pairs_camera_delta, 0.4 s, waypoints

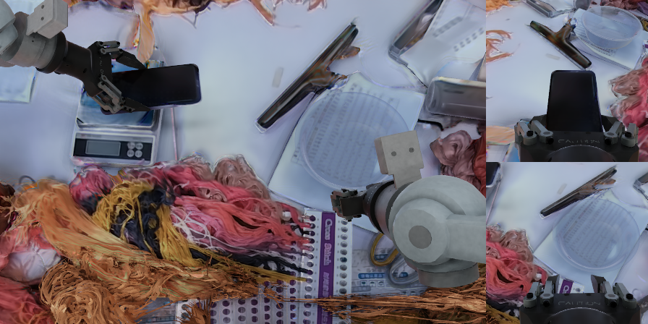R 166 45 841, -9 -5 99, 98 -18 8, 49. L -170 -128 971, 67 22 71, 13 91 -40, 82. Camera 942, 0 -40 -91

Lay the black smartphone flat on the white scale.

R: position x=+22 y=+34 z=+12 rotation rx=-2.5 ry=+6.7 rz=+16.2 grip=-1 | L: position x=-50 y=-15 z=+37 rotation rx=-0.1 ry=-1.7 rz=-4.1 grip=-40
